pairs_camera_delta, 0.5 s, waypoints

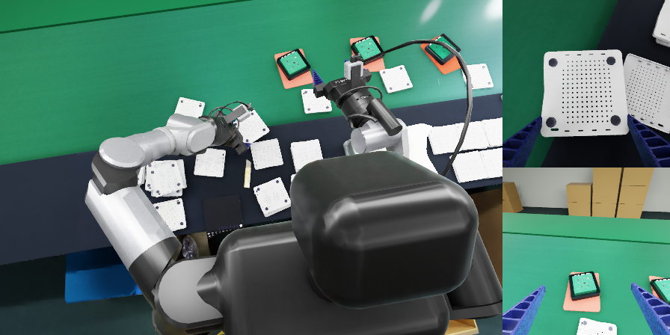R 241 -304 876, -31 -82 48, 95 -31 7, 103. L -35 -124 1026, 48 -11 87, 56 81 -20, 101. Camera 1022, 1 -24 -97

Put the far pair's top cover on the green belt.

L: position x=-46 y=-54 z=+25 rotation rx=+0.1 ry=-3.5 rz=-13.2 grip=-11
